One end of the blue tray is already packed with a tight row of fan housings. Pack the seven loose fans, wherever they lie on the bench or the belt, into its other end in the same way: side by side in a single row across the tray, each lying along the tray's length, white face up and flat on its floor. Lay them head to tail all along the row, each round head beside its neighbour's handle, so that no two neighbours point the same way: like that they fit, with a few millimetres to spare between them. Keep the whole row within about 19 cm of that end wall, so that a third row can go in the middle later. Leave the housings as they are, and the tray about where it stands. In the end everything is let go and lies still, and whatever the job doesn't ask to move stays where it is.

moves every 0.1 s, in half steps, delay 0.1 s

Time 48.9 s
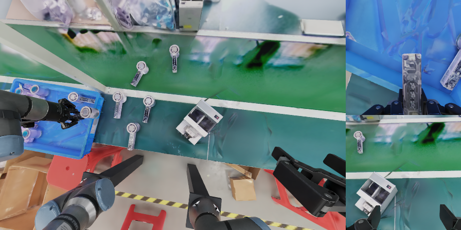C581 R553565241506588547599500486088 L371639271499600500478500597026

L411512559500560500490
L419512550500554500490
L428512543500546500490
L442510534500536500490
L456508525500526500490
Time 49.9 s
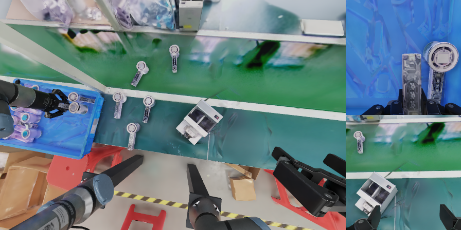C581 R553565241506588547599500486088 L354642282499600500517500598026

hold
L499510504
L500522508
L501532511500500497490
L501540514
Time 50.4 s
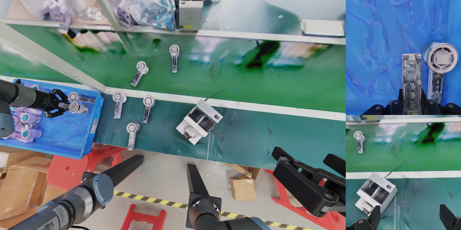C581 R553565241506588547599500486088 L354643282499600500518500598026

L503546514
L505540513498500496490
L505542510
L505542507
L505546507
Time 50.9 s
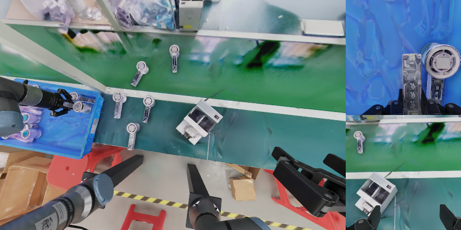C581 R553565241506588547599500486088 L354649285501600500518500598026

L506548505
L506550505
L506540503
L506540503
L504540504
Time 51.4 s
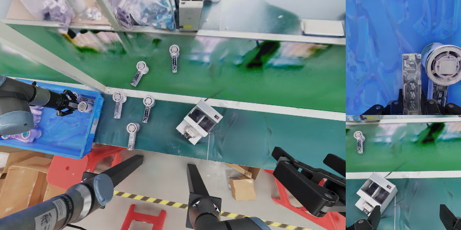C581 R553565241506588547599500486088 L354655286501600500518500598026

L504542504
L504536504
L504530501
L504520501500500500514
L504514498500500500508
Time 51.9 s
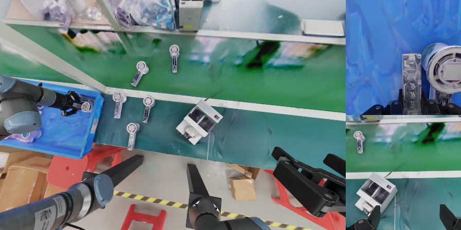C581 R553565241506588547599500486088 L354661287501600500518500598026

L504508498500500500508
L504504498500500500508
L504494498500500500507
L504486498
L504470498
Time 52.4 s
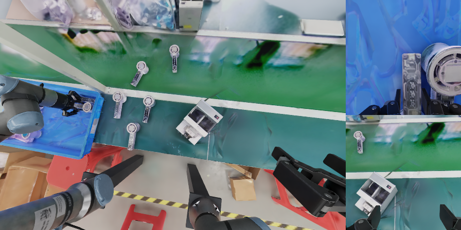C581 R553565241506588547599500486088 L354661287501600500518500598034

L504456498
L501434496
L500418492
L497396476500500500516
L494378462500500500516
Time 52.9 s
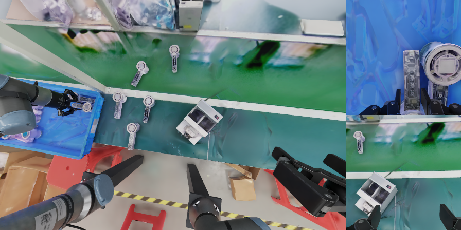C581 R553565241506588547599500486088 L355654286501600500518500598034

L494400465500500500516
L495428473500500500516
L498458485500500500506
L500478492
L498490496
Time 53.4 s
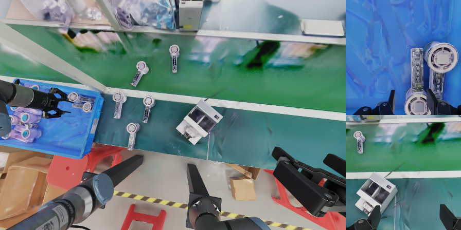C581 R553565241506588547599500486088 L354641282501600500518500598050

L500494497
hold
hold
hold
hold
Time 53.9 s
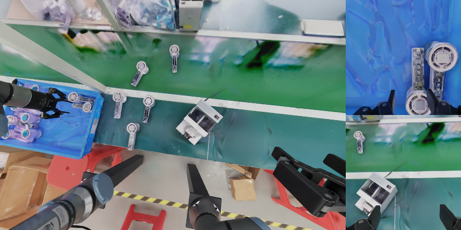C581 R553565241506588547599500486088 L354640281501600500518500598051

L516502501500506500500
L557504497500526500500
L618508489500554500500
L687514470500588500500
L748520445500618500500
L707516448500600500500
L733520420501618501500
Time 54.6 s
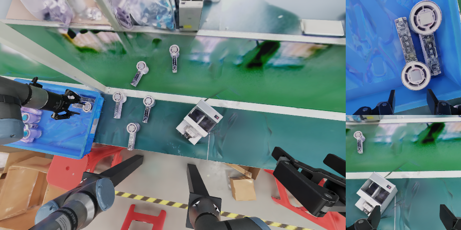C581 R553565241506588547599500486088 L377642278501600499553500585051

L744524390501630501500
L695520405501606501500
L705522376501620501500
L696524356500624500500
L688526341500626500500
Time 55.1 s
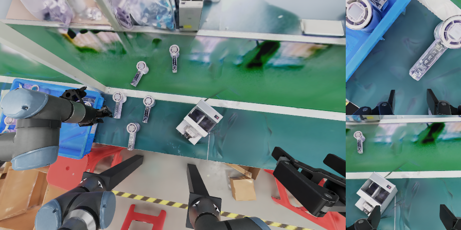C581 R553565241506588547599500486088 L406644265500600500589500545051

L664526344500618500500
L623522371500594500500
L579516410500564500500
L546510444500538500500
L523506469500520500500
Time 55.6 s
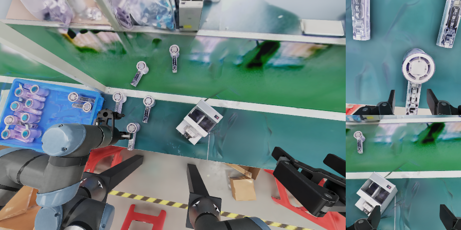C581 R553565241506588547599500486088 L429647245500600500600500490051

L511504483500510500500
L505502491
L503502494
L501502496
hold
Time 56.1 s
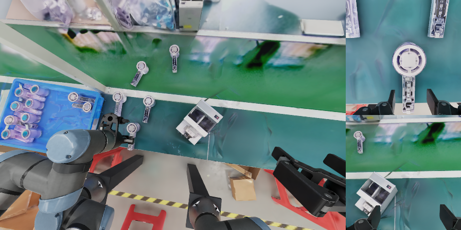C581 R553565241506588547599500486088 L431648243500600500599500486051

hold
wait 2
L499510501
L497520503
L497528503
L496532502
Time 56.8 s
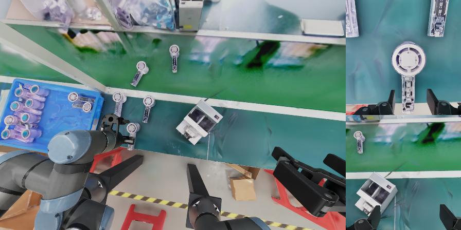C581 R553565241506588547599500486088 L431649243500600500599500486051

L496530502
L497526500
L497522500
L499518501
L499516501
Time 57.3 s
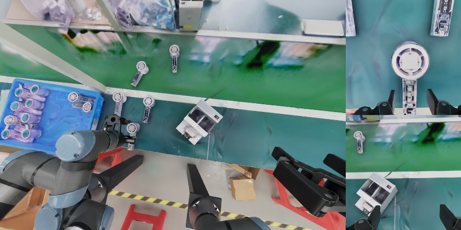C581 R553565241506588547599500486088 L430653243500600500599500486051

L499516501
L499516501
L499516501
L499516501
L500516500
